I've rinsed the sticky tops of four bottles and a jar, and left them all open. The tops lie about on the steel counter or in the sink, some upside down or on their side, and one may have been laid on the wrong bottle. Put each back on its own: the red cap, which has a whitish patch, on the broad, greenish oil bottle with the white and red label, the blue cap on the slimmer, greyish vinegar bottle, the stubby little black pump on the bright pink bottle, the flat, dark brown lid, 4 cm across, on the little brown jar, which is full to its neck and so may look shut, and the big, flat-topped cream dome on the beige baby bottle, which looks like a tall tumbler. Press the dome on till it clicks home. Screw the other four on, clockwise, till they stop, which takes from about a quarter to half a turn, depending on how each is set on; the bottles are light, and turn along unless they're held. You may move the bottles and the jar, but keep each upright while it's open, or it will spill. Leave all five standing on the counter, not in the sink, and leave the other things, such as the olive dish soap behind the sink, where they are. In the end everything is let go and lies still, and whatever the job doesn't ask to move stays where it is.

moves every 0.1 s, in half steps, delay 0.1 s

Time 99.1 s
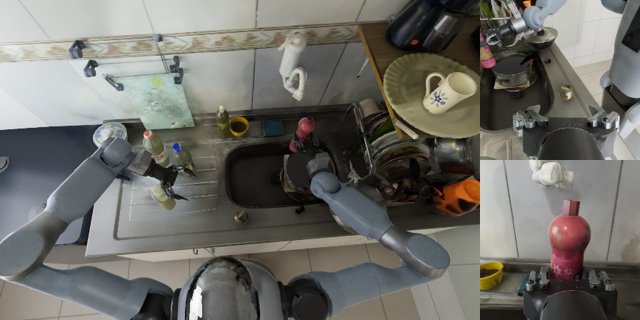C564 R566733404484527595599501517056e631685263 L459723330574564479473499404094e370653265

R403498429500466502490
R401498428498466502490
R405498429500466500490
R405498429502466500490
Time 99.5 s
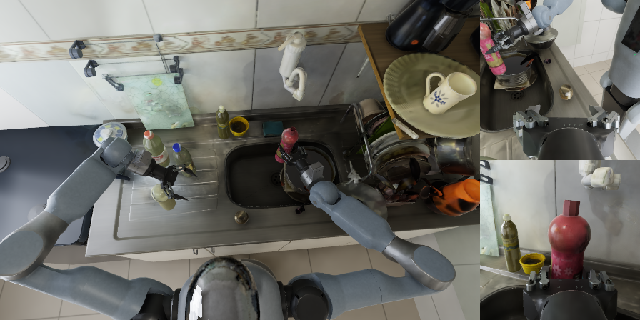C564 R543732388458526587590501544056e632687256 L459723330574564479473499404094e370653265

R405502427500466502490
R405502427498466502490
R405504427498466500490
R405504427500466500490
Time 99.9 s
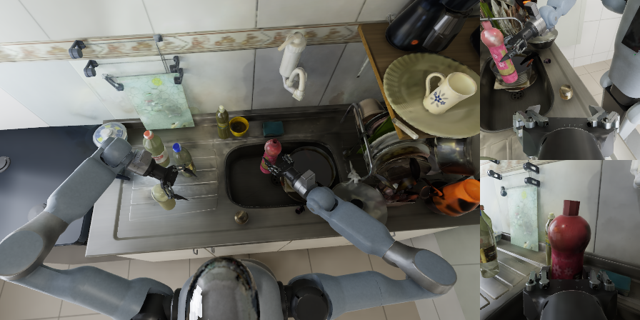C564 R526732375440526576579501562056e633687255 L459723330574564479473499404094e370653265

R405506425500466500490
R405506425500466500490
R405506425500466502490
R405506425498466502490
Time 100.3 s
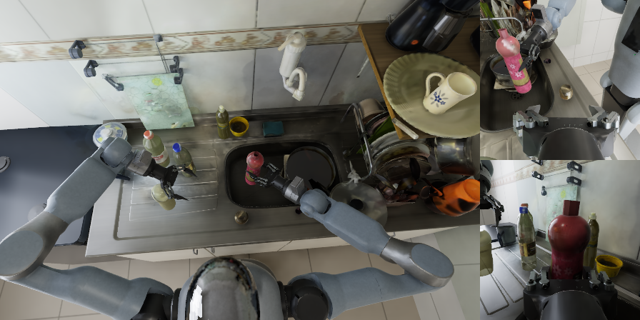C564 R505732358422526557559501581056e631686261 L459723330574564479473499404094e370653265

R408510423498464500490
R406506423500464500490e482498559
R407506425500466500490e477500564
R407504425498466502490
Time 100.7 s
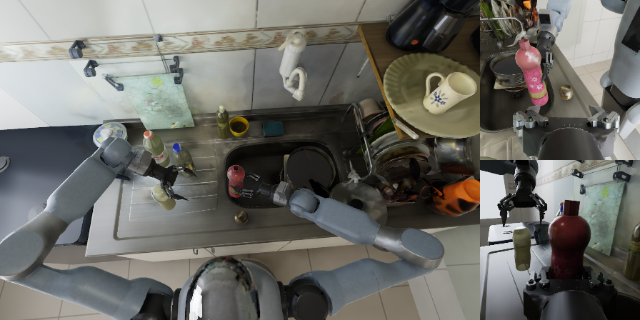C564 R486734343410527535537501593056e627684273 L459723330574564479473499404094e370653265

R415510429498470502490
R426516442500474500490
R449526460500486500490
R466532473
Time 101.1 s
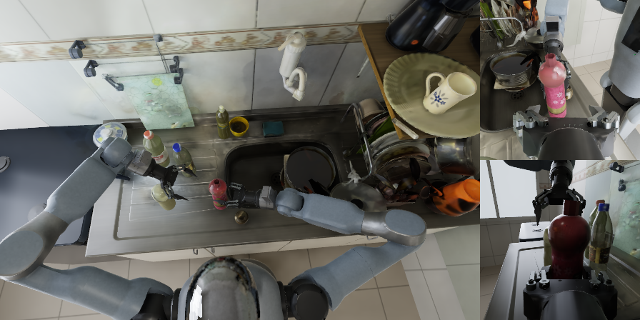C564 R471737330405527519520500598056e621683285 L459723330574564479473499404094e370653265

R481528483
R487518483
R495508492
R496504494
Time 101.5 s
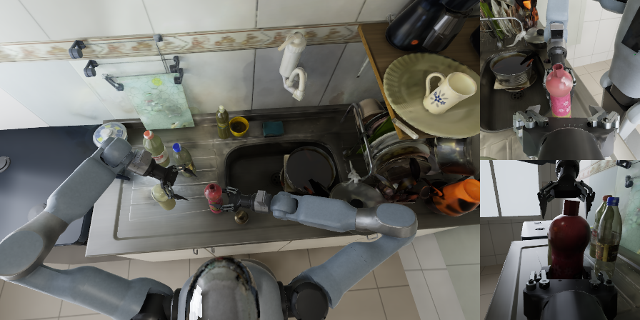C564 R468741329406527519520501598056e619684289 L459723330574564479473499404094e370653265

R498502496
R498500496
R498500496
R498500496
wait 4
R500506500
R500510500
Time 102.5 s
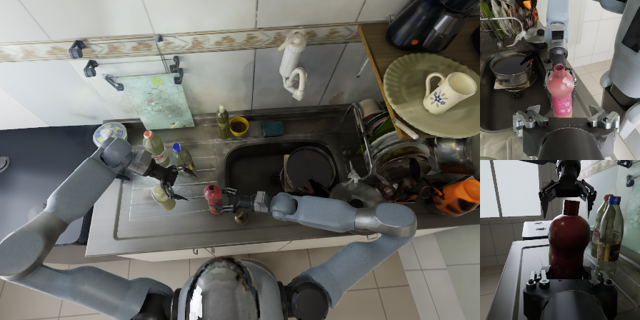C564 R468741328405526519520501598056e619685290 L459723330574564479473499404094e370653265

R502518502
R502520504
R502518504
R502510502
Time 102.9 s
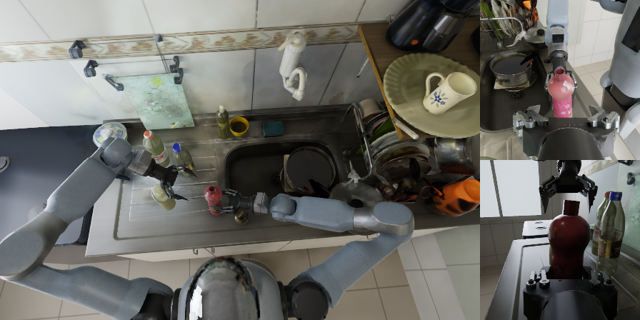C564 R468744328405526518519501598056e618685291 L459723330574564479473499404094e370653265

R502510502
R502508502
R502508502
R504508502
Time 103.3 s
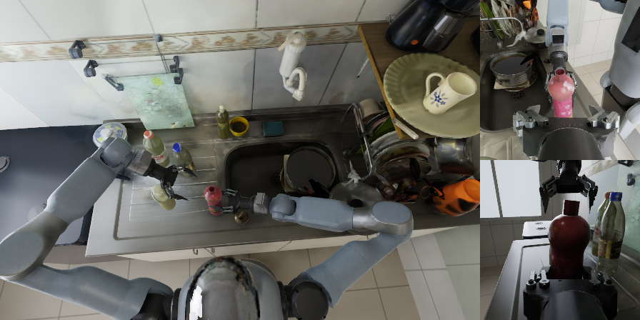C564 R467744328405525518519501598056e618686291 L459723330574564479473499404095e370653265

R504508502
R504508502
R504508502
R502508502
R502506502
R502506502
R502506502
R502506502
R502506502
R502506502
R502506502
R502506502
R502506502500500498540
R502506502500500498540
R500498502500500502532
R496490498500498502512
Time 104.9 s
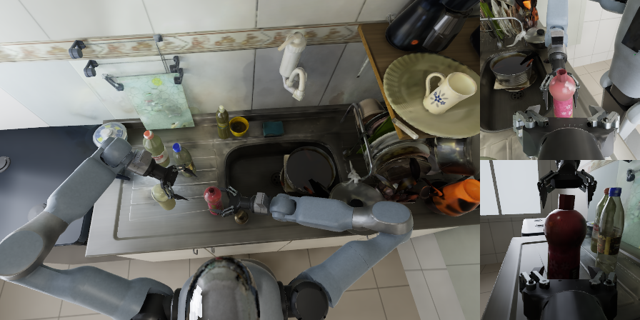C564 R468746328406527519520501598088e618686291 L459723330574564479473499404095e370653265

R498494498
R498492500
R498494500
R500496500
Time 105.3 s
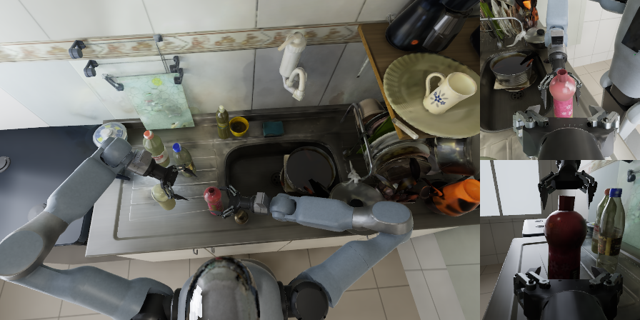C564 R468745328405527518519502598095e618686291 L459723330574564479473499404095e370653265

R514492495 L502500500
R531488494500500498500 L504502500500502500500
R561482489499500492500 L508504501500506500500
R582474482499500490500 L512506501500510500500
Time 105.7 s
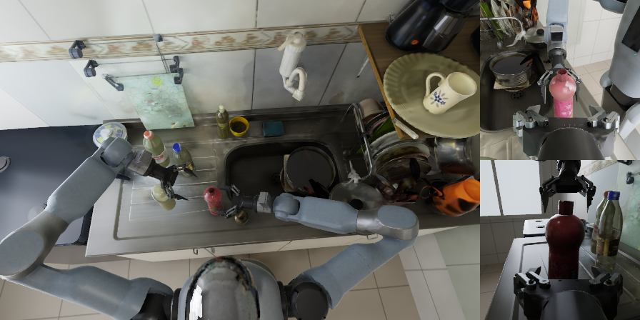C564 R474743327406529517518501598095e623685282 L459724330573564477472499404095e371653266

R601482488504494478500 L512506503500510500500
R613500488507484466500 L512508503500508500500
R626514501511476455500 L512508503502508500500e522484524
R638526508514470447500 L514506503502510500500e524482524
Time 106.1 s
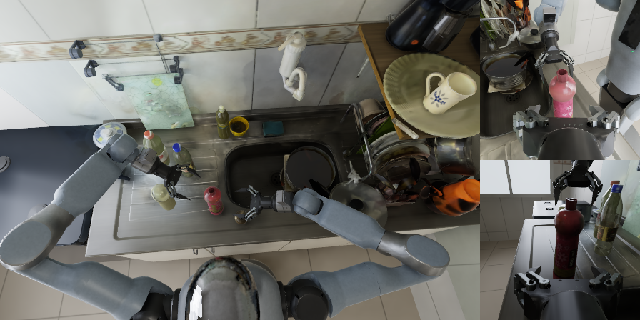C564 R497744322414551507505495600095e631684264 L462725330572564473465499406095e374652271

R641524515516470445500 L512506505500510502500
R641526515516470445500 L512508503500508500500
R639526513516470445500 L512508503500508500500
R638528508514468445500 L512508503500510500500
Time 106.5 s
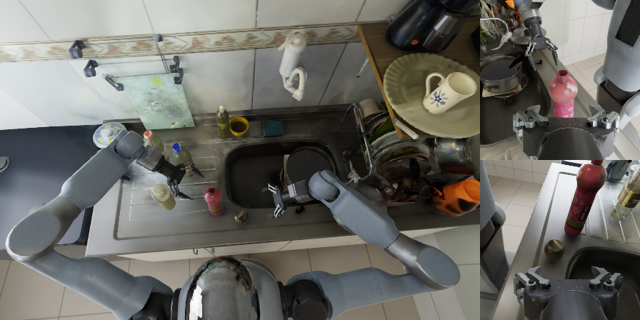C564 R524751322438578497480487597095e632683259 L463727331570565469460499408095e377650275

R636526504514468445500 L514506503500510500500
R638528504514468443500 L512506503500508500500
R624528501514470449500 L512506503500508500500
R611526496512470453500 L512504503500508498500e523490520
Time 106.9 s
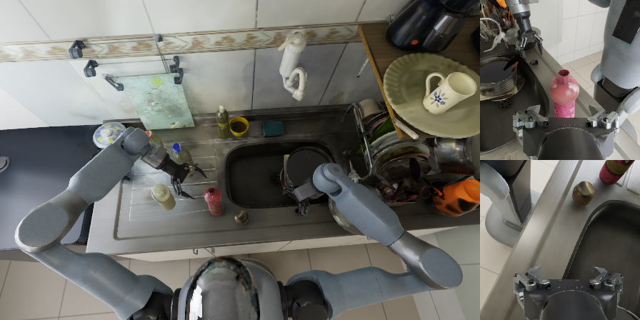C564 R554758324477597497452491587095e631681259 L466728331568565465454499411095e380650280

R577520492506480468500 L508502503500506498500e519488515
R545512493501488482500 L502504502
R520508496501494490500 L502502500
R504504496 L502502500
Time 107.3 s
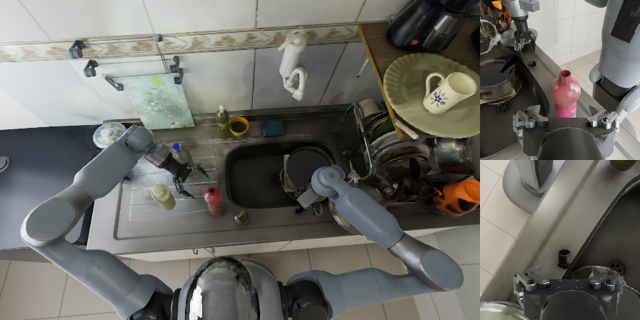C564 R569761323498600500440499580095e632681258 L467729331567564462452499412095e383649282

R500502496 L500500500
hold
hold
R496512496498496500460 L511512491
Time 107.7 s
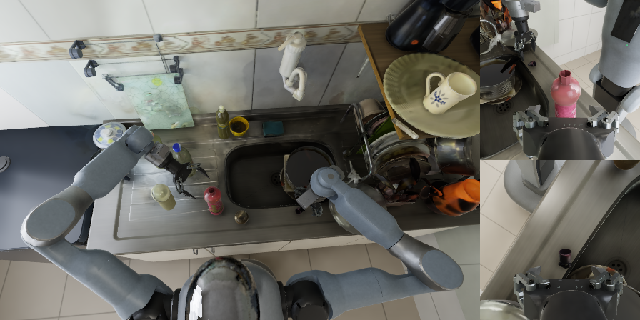C564 R569762323499600500440499580095e631681259 L467729331567564462452499412095e383649282

R490524495500490500460 L521522484
R488542495500490500466 L536538473
R491552491498490500485 L547548467
R495550492498494500495 L543544465
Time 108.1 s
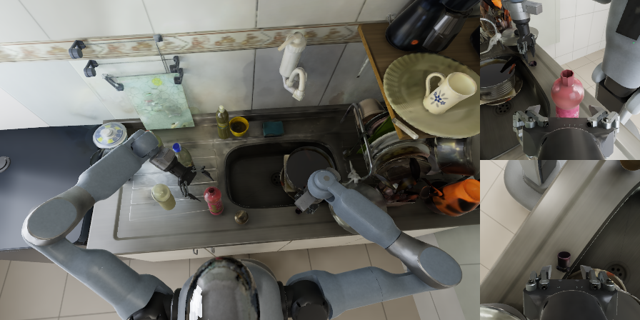C564 R568767323499600501435498576054e631680260 L472734329567564464452500412095e384649283

R498544494 L534536470
R498530496e495484508 L522524480
R498518496e495482508 L513516485
L507508492
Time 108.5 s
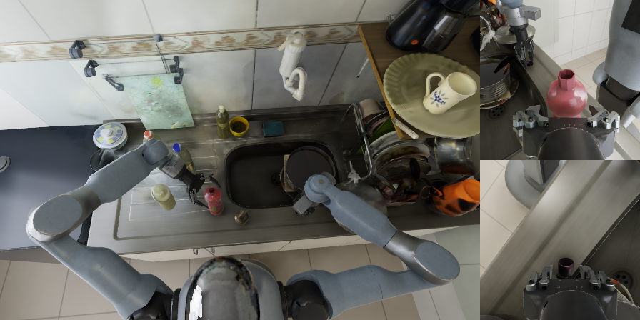C564 R567775322499600500434499575051e631679261 L478740325567564463452499412095e385649285

L502504496
hold
hold
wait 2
R502500500500500500464 L500502498500502502460
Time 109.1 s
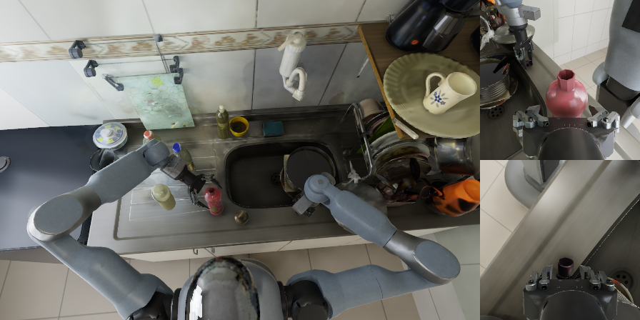C564 R567775322499600500434499575051e631678262 L479740324567564462452499412095e385649285

R502500500500500500464 L500502498500502502460
R500500500500500500475 L500500500500500500460
R500500500500500500487 L500500502500500500473
R500500500500500500487 L500500502500500500480
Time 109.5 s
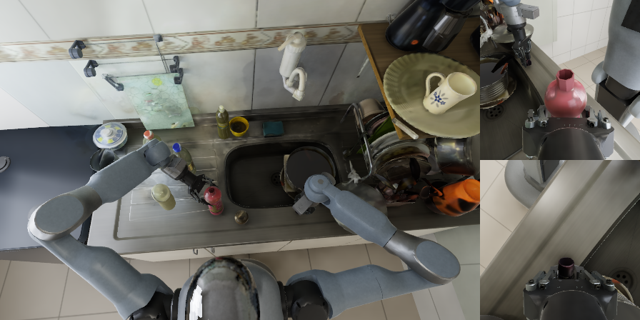C564 R567775322499600500434499575029e631678262 L479741324566564462451499413060e386649286

R500500500500500500487 L500500500500500500480
L500500500500500500480
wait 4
R500492500
R500482500
R486468497499498508490
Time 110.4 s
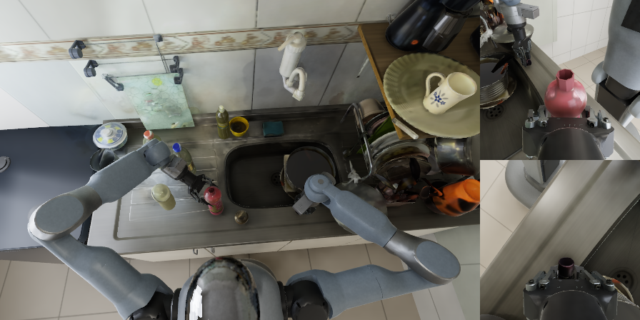C564 R567774322499600500434500575029e631679260 L479741324566564462451499413060e386649286

R470460494499496514490
R433464483502488532490
R400472472504482550490
R390474472508480557490
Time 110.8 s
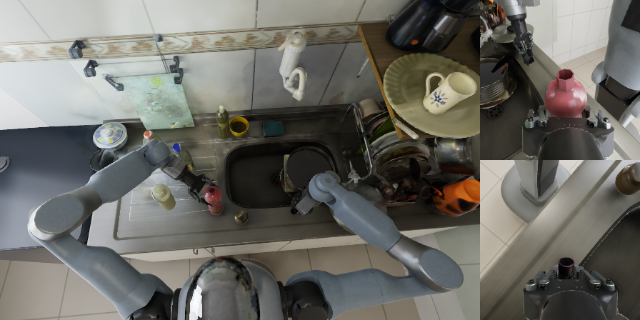C564 R554767318476597499430483570029e632683255 L479741324566564462451499413060e386649286

R388470475512478557490
R385464481518476557490
R389458486522476558490
R392444498528474554490
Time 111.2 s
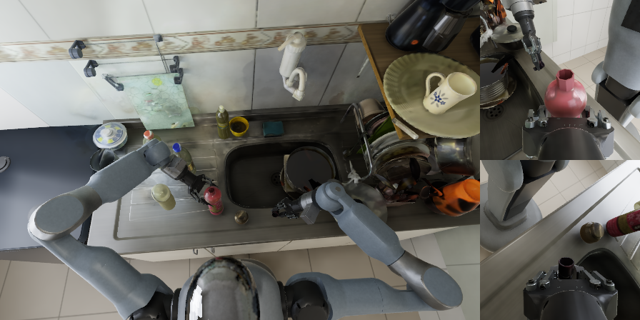C564 R530758316437577504435445552029e634690246 L479741324566564462451499413060e386649286

R397434510534472551490
R408418523543470545490
R422412530547472542490
R433400535554470534490
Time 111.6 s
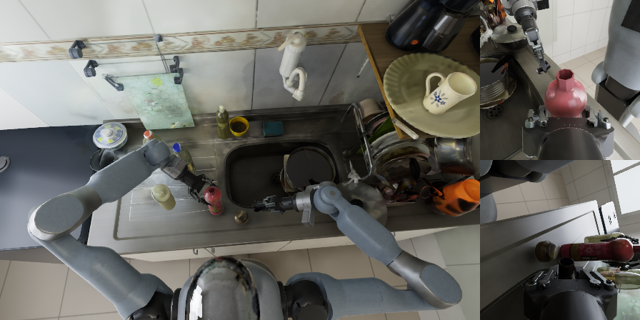C564 R511743320415552507450416521029e634689248 L479741324566564462451499413060e386649286

R443396532556468528490
R452384524566464527490
R459386515570462525490
R460398501572458529490
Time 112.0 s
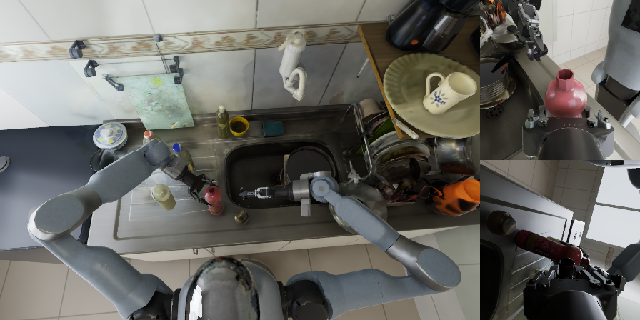C564 R500721325404529502472409469029e631682259 L479741324566564462451499413060e386649286

R459410489574454532490
R455436485567454539490
R449452488563454545490e443468618
R446480496553460548490e428490633
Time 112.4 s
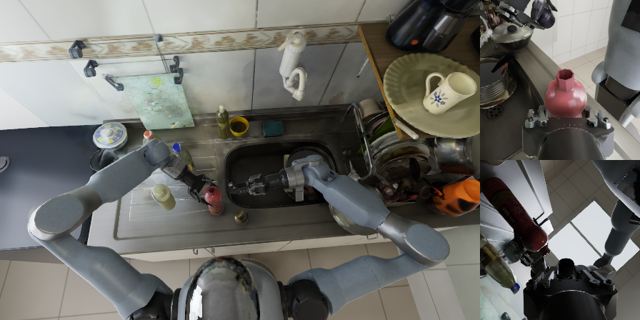C564 R489701322403503474519443420029e622677279 L479741324566564462451499413060e386649286

R442490504546464554490
R441502514536472555490
R438504521530478556490
R448514522520484548490
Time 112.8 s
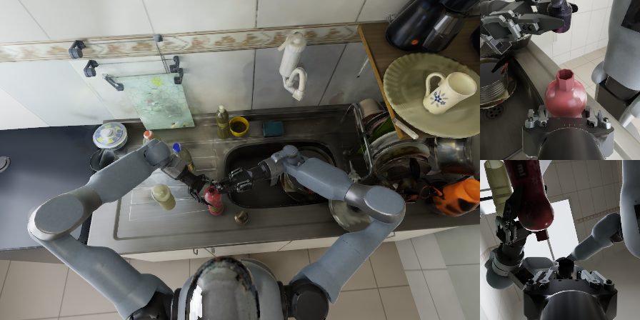C564 R476699322417476450554484417029e606682303 L479741324566564462451499413060e386649286

R456524521513490539490
R477526516506498523490e462576527
R491526509501500508490e490558505
R501510508
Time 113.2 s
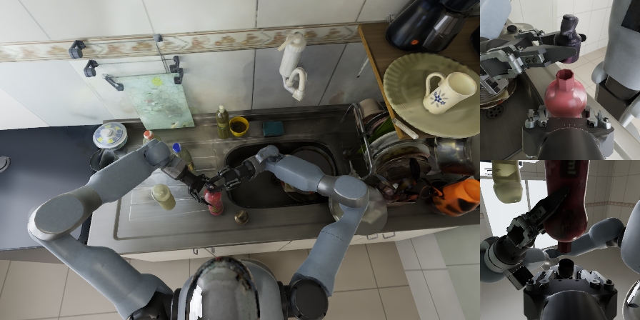C564 R471703324424466444560499420029e594694314 L479741324566564462451499413060e386649286

R498502504
hold
hold
hold
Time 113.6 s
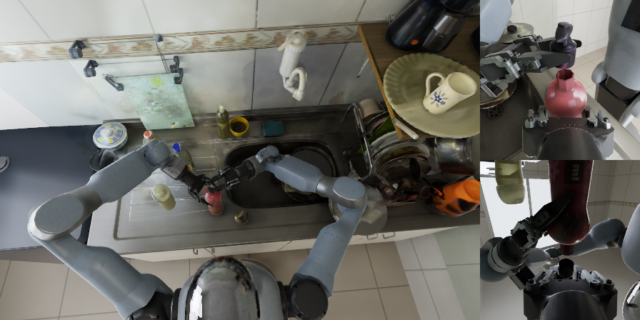C564 R471704325424465445559499419029e594697314 L479741324566564462451499413060e386649286

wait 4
R498508498
R496514496
R496520496
R498524498
R500528500e500526496
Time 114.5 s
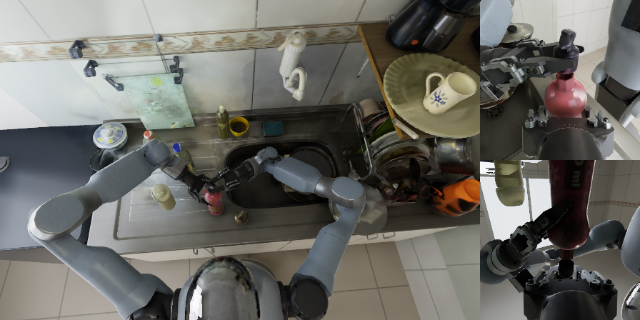C564 R470707324425465445559500420029e594699314 L479741324566564462451499413060e386649286

R500530500e500528496
R500530502
R500532500
R500530500
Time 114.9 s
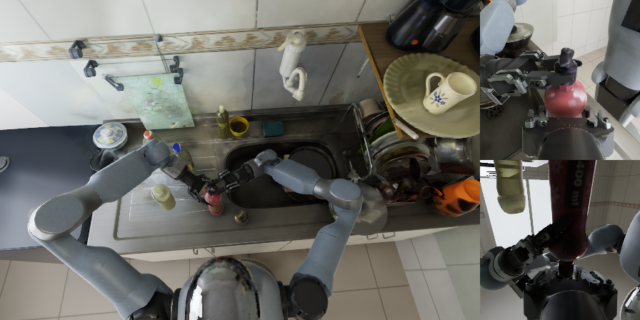C564 R470712324425464445559500420029e593703314 L479741324566564462451499413060e386649286

R500528500
R500526500
R500518500
R500518500
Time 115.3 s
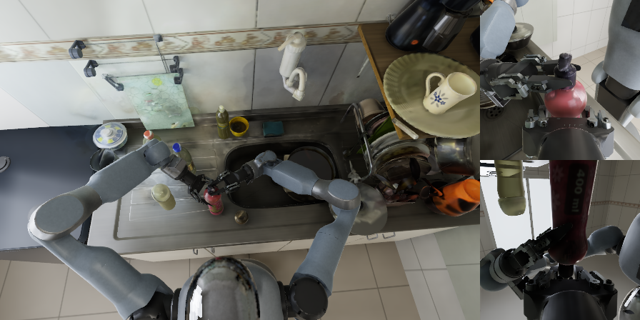C564 R470713324425464444559501420029e595704313 L479741324566564462451499413060e384649284

R500518500
R500518500
R500518500
R500518500
R500518500
R500518500
R500518500
R500518500
R500518500
R500518500
R500518502500514496490 L502500502500486500490
R498520504500528496490 L502500504500474500490
R498520500498544496490 L504500502500456500490
R498520500496556496490 L504500500500444500490
R501520492496556496490 L507500490498444500490
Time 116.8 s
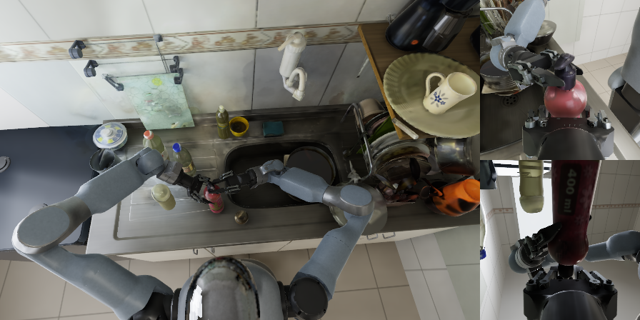C564 R469713328413464466536501407029e603702306 L479741328574565482476500403060e379649276

R501516488496554496490 L507498486498446500490
R501514490496552498490 L505500488498448498490e446532414
R501510492496550500490 L505500488498452498490e452542422
R500512494496546500490 L505500490498454500490
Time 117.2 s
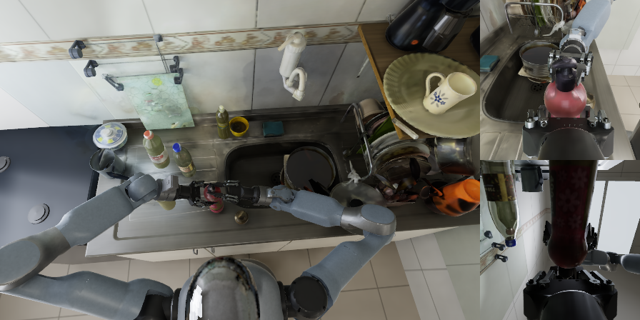C564 R469714330407464505494501400029e616705292 L480741330575564513518499402060e368652258

R500512494496544500490 L505500490500456500490
R500512496496542500490 L505500492500460500490
R500512496494540500490 L505500490500462500490
R498512496494530498490 L505500492500472500490
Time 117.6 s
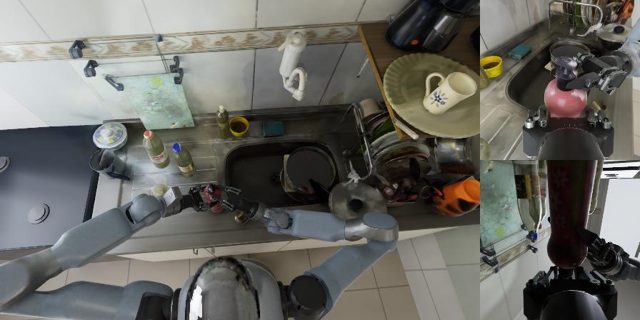C564 R470714331414463536461501408029e618708288 L479741331566565538550499414060e363657249

R498512494496518498490 L507498490500484498490
R496512496498508498490e489496517 L507498492498494498490
R496514496e493492512 L507498492
R496512496 L506498494
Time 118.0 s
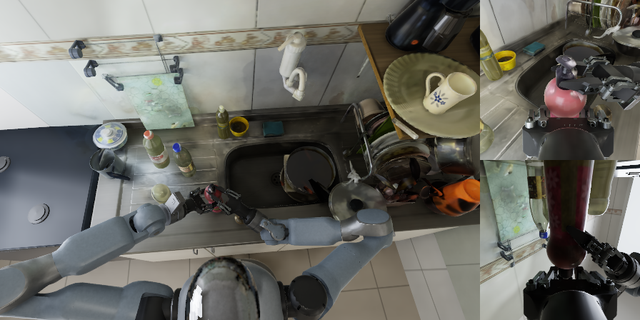C564 R470714331420463547450499413029e616709291 L479741331561565546560499420058e363658247

R496512496 L506498494
R496512496 L506498494
R496512496 L506498494
R496512496 L506498494
R496512496 L506498494
R496512496 L506498494
R496512496 L506498494
R496512496 L506498494
R496512496 L506498494
R496512496 L506498494
R496506496498500496518 L506498494
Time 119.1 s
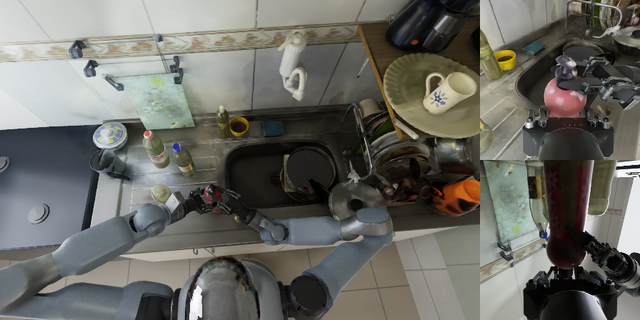C564 R470714331420463547450499413029e616708292 L479741331561565545560499420058e363658247

R496500496498500496518 L506498494
R498498496498498498514e497478512 L506498494
Re495480512 L502498496
L502498498502514500490
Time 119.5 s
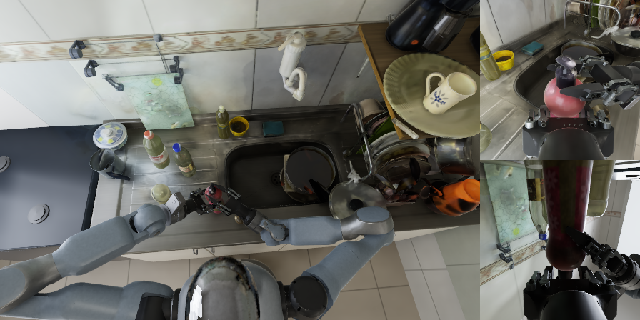C564 R470715331419465547450499413045e616706292 L480741330562565545560498420058e363658247

R500500498500496500500 L502498498502526500490
R500500498500490500500e499474508 L494500506500542500490
R502502502500490500500e506482496 L494500504500558500490
R502502502500490500500 L489498513502560500490
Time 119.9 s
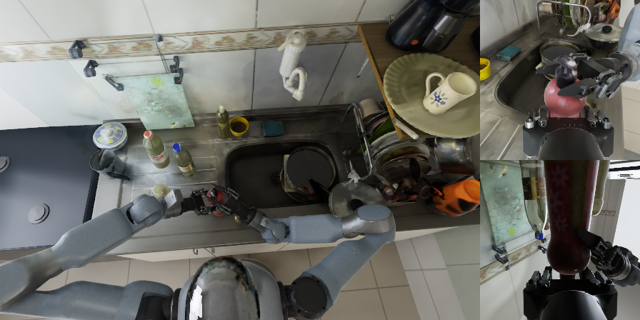C564 R469714330416465541456499410046e616704292 L482741325574564521529498404058e365656253

R504504504500490500500 L489498513502558500490
R504504504500490500500 L487498513502560500490e539488589
R504502506500490500500 L489498511502560500490e545498596
R504504506500490498500 L491500513502560500490
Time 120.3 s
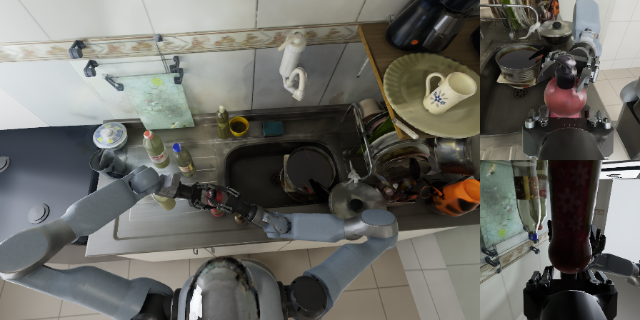C564 R469714329413465535463499407046e618705289 L481741323576564489488498401058e372652268

R504504506500490498500 L491500511504560500490
R504504506500494500500 L493498514502544500490
R504504506500496500500 L493498516502528500490
R502504502 L495498512502512500490
